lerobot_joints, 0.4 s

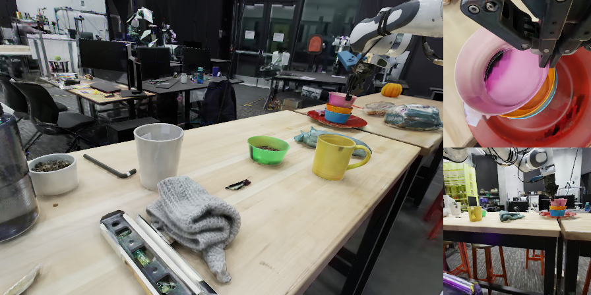R joints -35 28 -6 -76 6 123 88, 606 -499 132, 28 -18 -94, -72 62 -33, 5. Camera 118 571 295, 71 -58 -39, -60 -80 8
{"j1.pos": -35.2, "j2.pos": 27.7, "j3.pos": -5.6, "j4.pos": -75.8, "j5.pos": 5.8, "j6.pos": 122.9, "j7.pos": 87.6, "grip.pos": 5}

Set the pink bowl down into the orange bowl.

{"j1.pos": -35.3, "j2.pos": 27.0, "j3.pos": -5.2, "j4.pos": -80.6, "j5.pos": 6.3, "j6.pos": 128.4, "j7.pos": 86.6, "grip.pos": 0}
